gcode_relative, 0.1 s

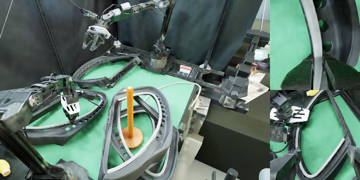R 221 -40 306, 14 90 -41, 94 -24 -22, 59. L 150 234 78, -1 16 -99, -87 49 9, 11. Camera -335 523 723, 34 -65 -68, -89 -47 1

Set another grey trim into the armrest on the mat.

T1 G91 G1 X0.0 Y0.0 Z0.0 A0.0 B0.0 C0.0 S59.4
T2 G91 G1 X-0.3 Y0.5 Z-0.3 A0.0 B0.0 C0.0 S0.0
